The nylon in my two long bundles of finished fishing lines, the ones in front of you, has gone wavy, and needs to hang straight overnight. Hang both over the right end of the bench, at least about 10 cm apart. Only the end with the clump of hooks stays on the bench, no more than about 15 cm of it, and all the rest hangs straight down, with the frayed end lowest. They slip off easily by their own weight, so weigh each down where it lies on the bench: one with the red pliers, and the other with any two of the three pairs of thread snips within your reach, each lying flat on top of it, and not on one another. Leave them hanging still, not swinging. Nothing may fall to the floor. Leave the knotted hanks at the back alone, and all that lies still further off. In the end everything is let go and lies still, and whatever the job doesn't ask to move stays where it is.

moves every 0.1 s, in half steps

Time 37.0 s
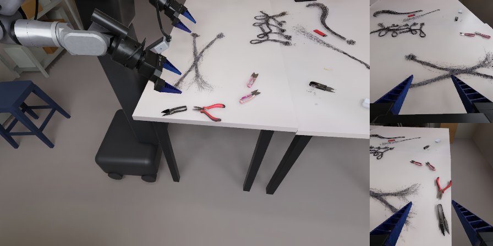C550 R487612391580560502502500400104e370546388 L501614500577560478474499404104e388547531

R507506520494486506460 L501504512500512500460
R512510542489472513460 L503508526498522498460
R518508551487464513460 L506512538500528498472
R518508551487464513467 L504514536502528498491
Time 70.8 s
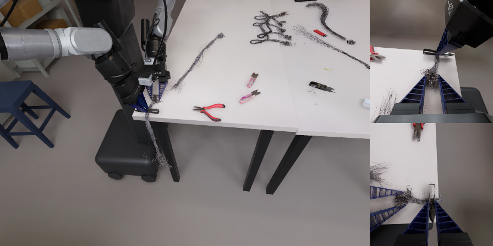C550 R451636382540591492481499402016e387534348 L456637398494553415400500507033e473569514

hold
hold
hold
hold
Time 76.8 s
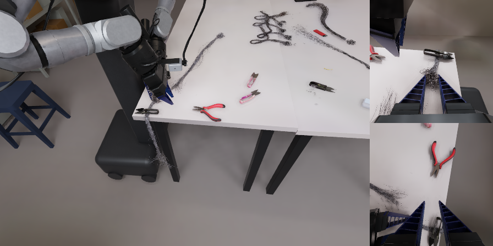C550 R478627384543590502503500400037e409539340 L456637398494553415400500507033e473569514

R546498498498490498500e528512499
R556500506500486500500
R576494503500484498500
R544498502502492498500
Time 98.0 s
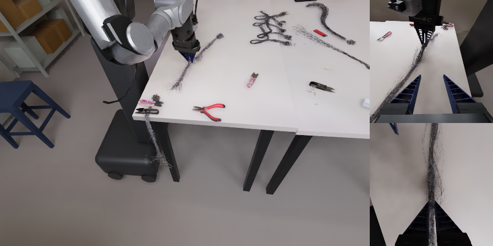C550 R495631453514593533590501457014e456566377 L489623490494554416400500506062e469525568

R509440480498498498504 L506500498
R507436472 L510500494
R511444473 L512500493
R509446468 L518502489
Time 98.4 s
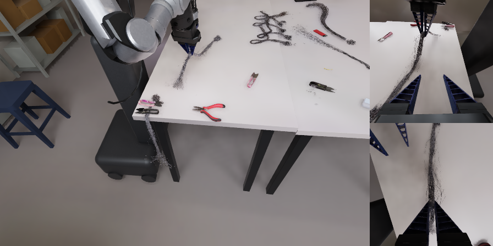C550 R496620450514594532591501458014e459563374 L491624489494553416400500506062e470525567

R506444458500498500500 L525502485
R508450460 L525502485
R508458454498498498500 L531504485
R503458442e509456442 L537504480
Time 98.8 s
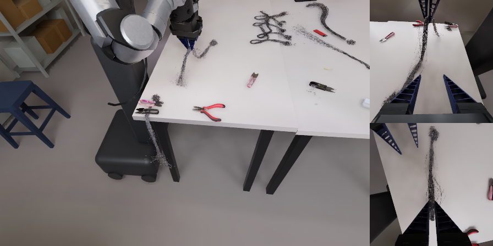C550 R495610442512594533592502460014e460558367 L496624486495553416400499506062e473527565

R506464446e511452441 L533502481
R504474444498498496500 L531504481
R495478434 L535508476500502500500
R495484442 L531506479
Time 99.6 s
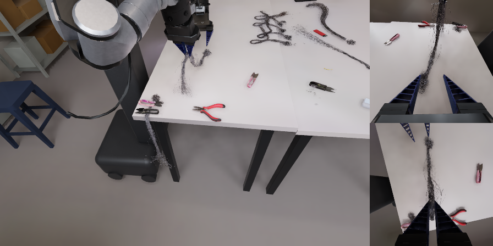C550 R493604420513594533593500463014e452544346 L508627477494553415400500507062e481533557

R495500468 L510508492500502500500
R495500468498500500500 L510510490
R494502464 L511508487
R495500470 L510506492
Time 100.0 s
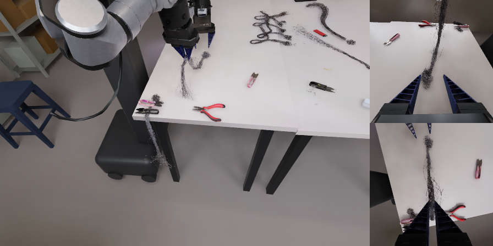C550 R492604415513594532593500463014e449542343 L510629475493553415400500508062e482535555

R497500474 L508506494
R497500478498500500500 L506506494
R497502482 L506504496
R497502484 L504504496
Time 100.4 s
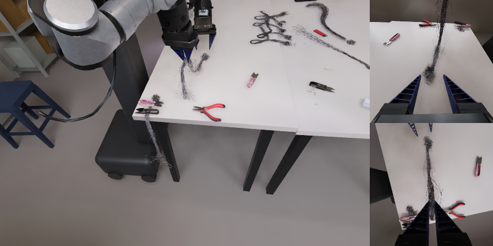C550 R492604412513594532593500463014e446540341 L511630473493553415400500508062e483537554

R497500484 L504504496
R497500482 L504504496
R497500484 L504502498
R499500488
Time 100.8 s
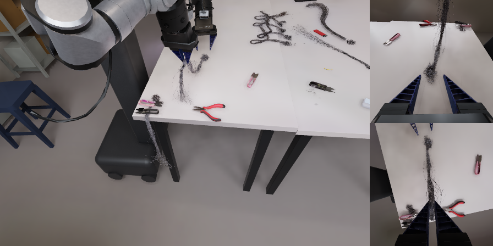C550 R491604410513594532593500463014e445538339 L511630473493553415400500508062e483537553

R500500492
R500500494
R500500494
R500500494
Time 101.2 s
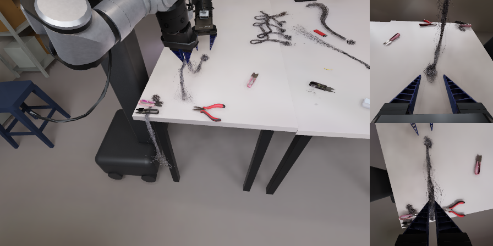C550 R491604410513594532593500463014e444538339 L511630473493553415400500508062e484537553

R500500494
R500500494
hold
hold
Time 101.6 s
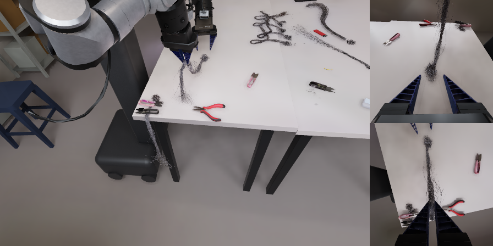C550 R491604409513594532593500463014e444538339 L511630473493553415400500508062e484537552

hold
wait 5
L501510484500512500500
L501520474502520500500
L505518474502518498500
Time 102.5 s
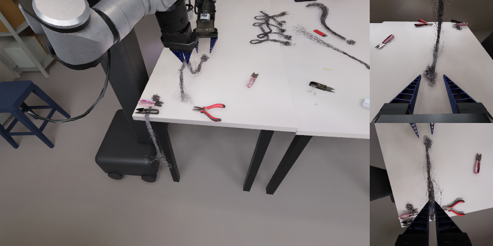C550 R491604409513594532593500463014e444538339 L511632469485553417401499517062e487540547

L503516486502514498500
L501514486500512500500
L503512488500508500500
L504510492500506498500
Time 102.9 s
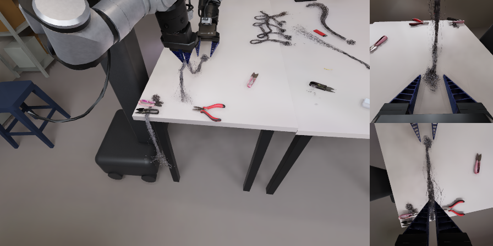C550 R491604409513594532593500463014e444538339 L511635466480553418403499524062e490543541

L502508494500506498500
L502510496
L502510496
L500512498
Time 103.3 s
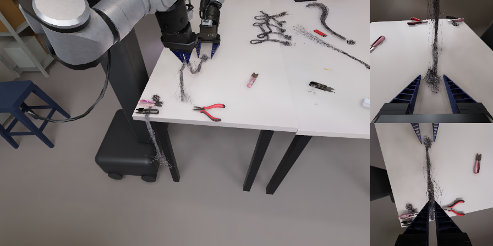C550 R491604409513594532593500463014e444538339 L511637465478553418404500526062e490545538

L498510498
L498506500500500500460
L500502500500500500460
L498500500500500500460
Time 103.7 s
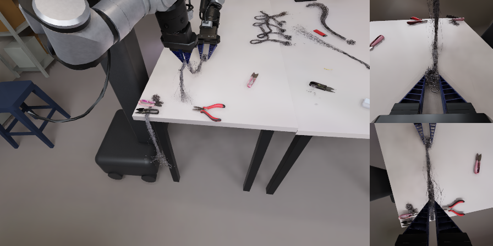C550 R491604409513594532593500463014e444538339 L511638464478553418404500527034e490545537

L498500500500500500466
L500500502500500500467
L500502502500500500467
hold
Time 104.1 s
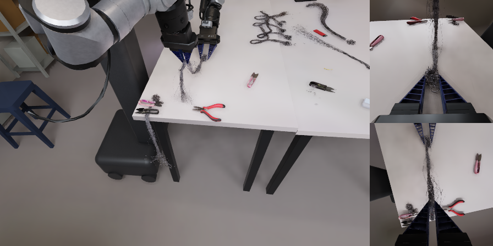C550 R491604409513594532593500463014e444538339 L511638465478553418404500527034e490545538

hold
hold
hold
R497488474500500500506 L493480484500496500506
R492476446 L485460469500492500500
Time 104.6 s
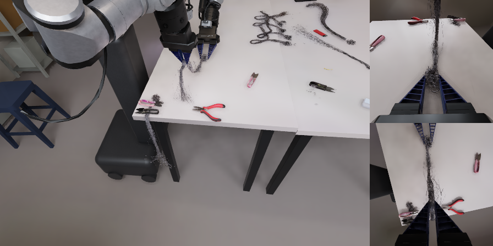C550 R491603406513594532593500463014e442535337 L511636463480554418403500524034e490544540

R491472432500504500500 L478444457498494500500
R494482454 L483458467
R494484452 L485462467500498500500
R489482442500504500500 L484462463500494500500
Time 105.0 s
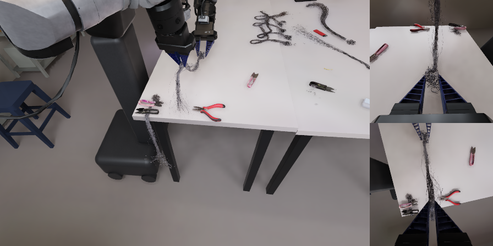C550 R489598395513594532592500462014e434523332 L507628456483554418402500520034e491537545

R491480426498506500500 L478450451498494500500
R494488452 L485468469
R494492450500504500500 L485470467498496500500
R489492440502504500500 L484470459500494500500
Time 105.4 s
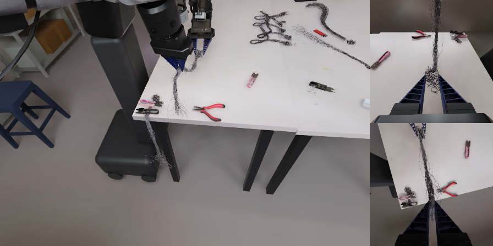C550 R487595384514594532592500460014e427511329 L504622448487554417401500516034e492534546

R489492422498508502500e464424500 L476460447500494500500
R492496448498506502500e478456503 L485472467
R492504448 L483478467498498500500
R487510438500504500500 L486480459500494500500
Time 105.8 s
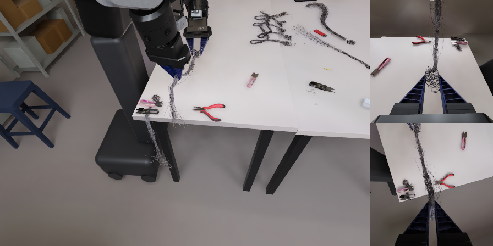C550 R485595372514594531591500458014e422501329 L501617440490554416401500512034e494531545

R489512434500506500500 L480478455
R492532448500506500500 L483492467498496500500
R492552456502506500500 L489506474
R491540474 L489504484
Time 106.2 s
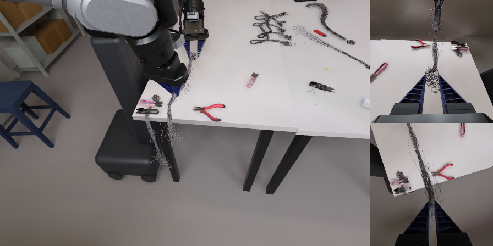C550 R483601362515594531590500456014e418503330 L498616434492553416400500509034e495533542

R498546492 L498514498
R504562502 L502528506
R498574504e498580502 L502534508500498500500
R500574508e496584506 L504534510
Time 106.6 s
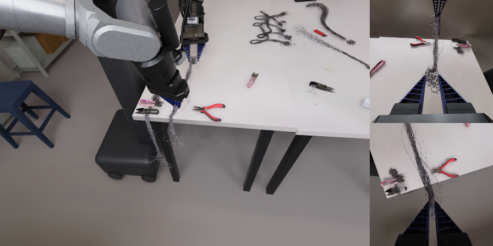C550 R483612361516594531590500456014e418511330 L498620435493553416400500509034e493537542

R503574512 L503536512
R501570512 L505536512
R500550510 L504526508
R500542510 L504522506
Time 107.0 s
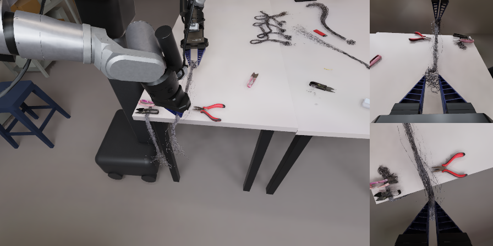C550 R483626363516594531590500456014e418524332 L498627437493553416400500508034e490542541

R502540508 L504520504
R500538510 L502520506
R502532508 L502514504
R502526508 L502512502
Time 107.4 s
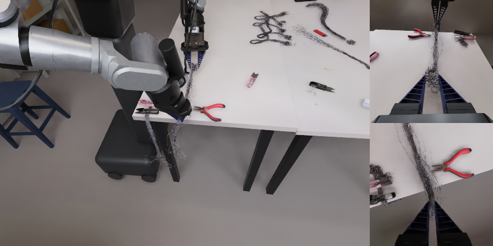C550 R484632363515594531590500456014e418530333 L498631437493553416400500508034e489545541

R502520506e512508501 L504510502
R502516506e514502499 L502508502
R500514502 L502506502
R500512502 L500504500
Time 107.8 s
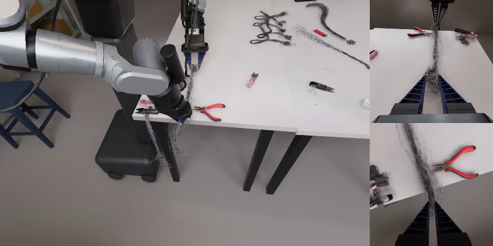C550 R484635364516594531590500455014e420531334 L499633438493553416400500508034e488546540

R502512504 L502504500
R500514506 L502504502
R500512506 L502504500
R500508506
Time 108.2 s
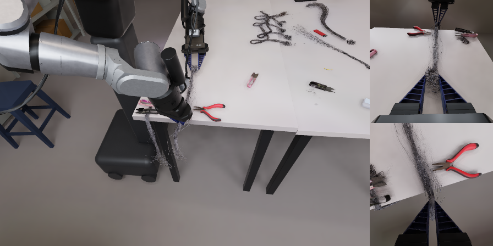C550 R484637364515594531589500455014e420532334 L499634438493553416400500508034e487547540

R502504506e510496498
R502502506e510496498
hold
hold
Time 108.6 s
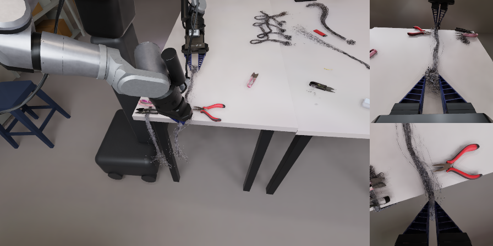C550 R484637365516594531590500455014e421532334 L499634438493553416400500508034e487547540

hold
hold
hold
hold
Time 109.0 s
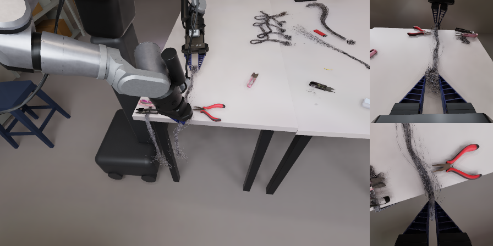C550 R484637365516594531590500455014e421532334 L499634438493553416400500508034e487547540

hold
hold
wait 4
R500500500500502500522
R500500500500502500522
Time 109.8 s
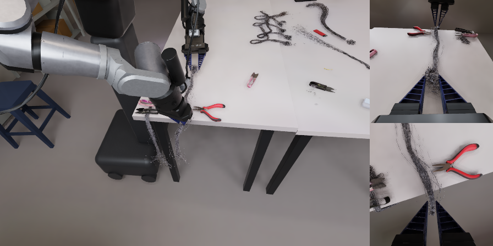C550 R484637365516594531589500455021e421532334 L499634438493553416400500508034e487547540

R500500500498500500514
hold
hold
hold
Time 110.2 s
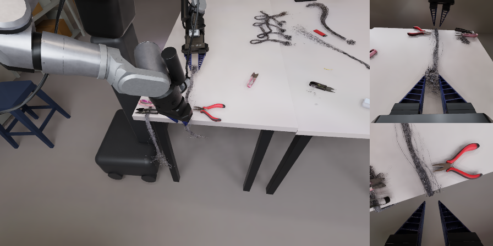C550 R484637365516594531589500455035e421532334 L499634438493553416400500508034e488547540

hold
R504484498500514500500 L497498484
R508468494500526500500 L495498466
R508466492500530498500 L485496443
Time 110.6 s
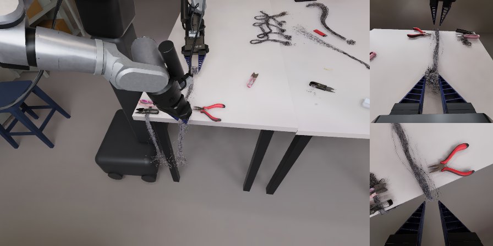C550 R485634364519594529583500444035e420529333 L498634433494553416400501508034e489547537

R506470494500530498500 L483498433
R502480496500522500500 L485496443
R506484498500518500511 L488500446
R508486498500522500511 L487502438
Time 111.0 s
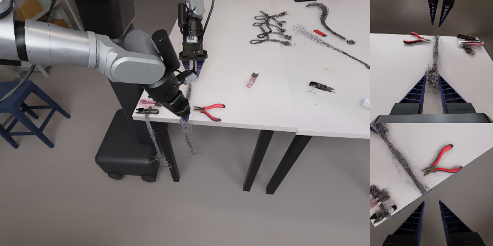C550 R486630364524594526571501430042e418527332 L496633421493553415400501508034e491549529

R510484500498524498506 L483498427
R504490500498512498500 L492500458
R506494504500512500500 L492502460
R512494503500522500500 L490506444
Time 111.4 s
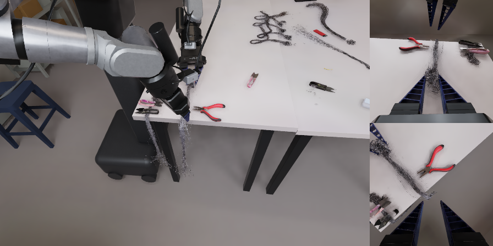C550 R487628363527594521561499421045e417527333 L493633410493553415400501508034e493551519

R518492509500524498500 L483500427
R519492515502524498500 L487508433
R521494515502526498500 L489512432502500502500
R523494515502524498500 L489512438
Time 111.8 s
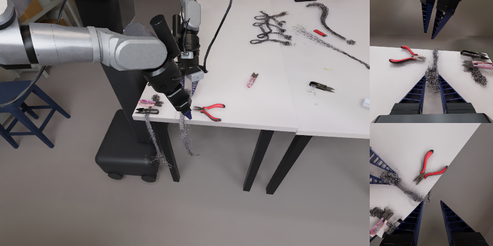C550 R491627365531594515546499411045e416532334 L490634395492553416400500509034e493553506

R525496517502528498500 L496518462
R527496519500534498500 L497524482
R527498525502536498500 L500518496
R525498527502534498500 L498506498
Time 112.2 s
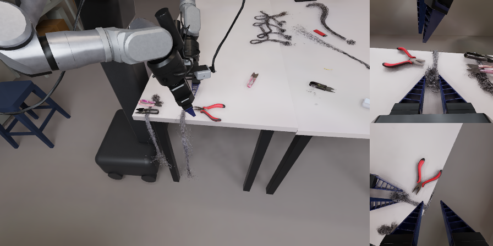C550 R496626368535593507523499403045e418540338 L490637391492553416400500509034e491555501

R519504529502536498500
R517506533502536498500
R513508533502536500500
R515508533502534498500
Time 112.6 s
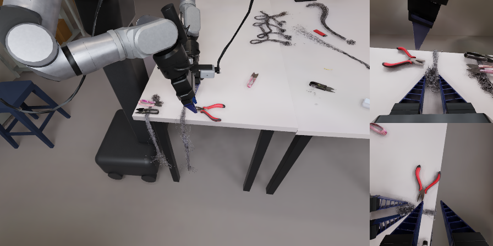C550 R498627372536593498499499400045e420550344 L490637391492553416400500509034e491555501

R513508531502532498500
R509508528502528500500
R509506522500522500500
R507504514500512500500
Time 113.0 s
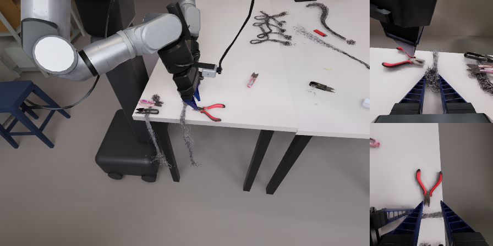C550 R501629377536593491478499402045e423558352 L490637391492553416400499509034e490555501

R505504514502510500500
R504504510500512500500
R505504514500512500500
R507504514502512498500
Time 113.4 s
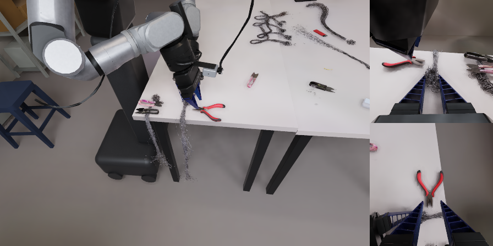C550 R501629379535593488470499405045e425561354 L490637391492553416400499509034e490555501

R505504514502514498500
R502504510500512500500
R502504508
R502502504
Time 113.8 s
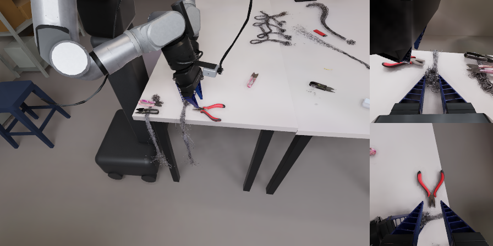C550 R502630380534593486465499407045e426562357 L490637391492553416400500509034e490555501

R500500504
R502500504
R502500504
hold
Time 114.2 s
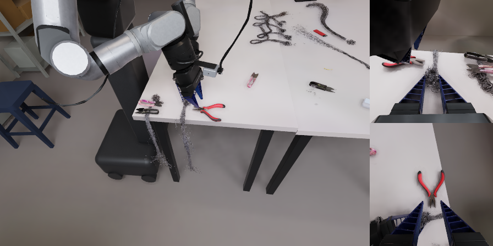C550 R502630380534593486464499407045e426563357 L490637391492553416400500509034e490555501

hold
hold
hold
hold
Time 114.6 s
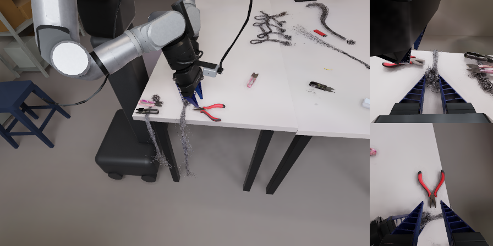C550 R502630380534593486464499407045e426563357 L490637391492553416400500509034e490555501

hold
hold
hold
hold
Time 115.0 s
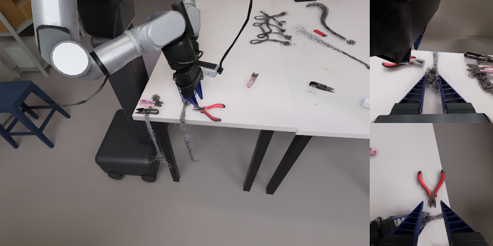C550 R502630380534593486464499407045e426563357 L490637391492553416400500509034e490555501

hold
hold
hold
hold
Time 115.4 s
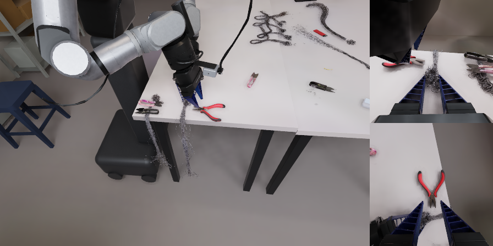C550 R502630380534593486464499407045e426563357 L490637391492553416400500509034e490555501

hold
hold
hold
hold
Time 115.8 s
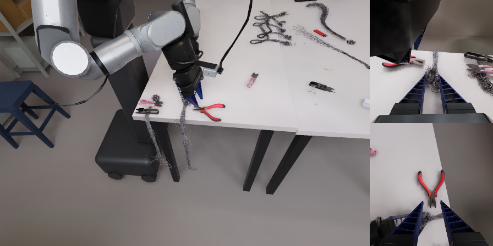C550 R502630380534593486464499407045e426563357 L490637391492553416400500509034e490555501

hold
hold
hold
hold
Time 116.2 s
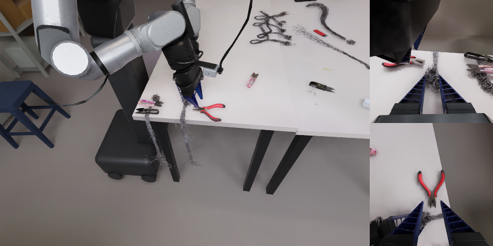C550 R502630380534593486464499407045e426563357 L490637391492553416400500509034e490555501

hold
hold
hold
hold
